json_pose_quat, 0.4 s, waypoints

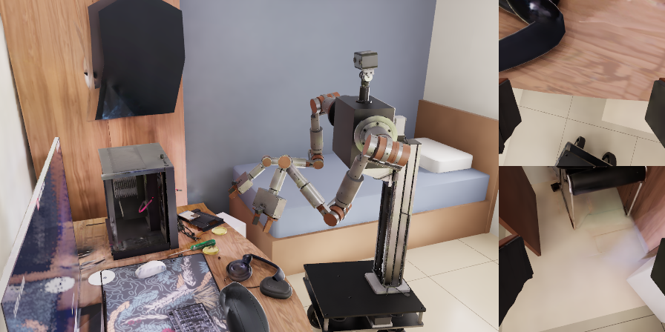R 660 -452 -55, 74 2 -67, 1 -100 -2, 72. L 583 301 124, 37 20 -91, 48 -88 0, 72. Base. Camera 797 1929 988, -10 -93 -34, -99 10 0
{"right": {"position": [0.660, -0.452, -0.055], "rotation": [0.010, -0.913, -0.001, -0.408], "gripper": 0.072}, "left": {"position": [0.583, 0.301, 0.124], "rotation": [0.055, -0.946, -0.240, -0.209], "gripper": 0.072}, "base": [0.000, 0.000, 0.000]}

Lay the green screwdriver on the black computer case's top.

{"right": {"position": [0.660, -0.452, -0.056]}, "left": {"position": [0.582, 0.301, 0.124], "gripper": 0.071}, "base": [0.018, 0.004, -0.021]}
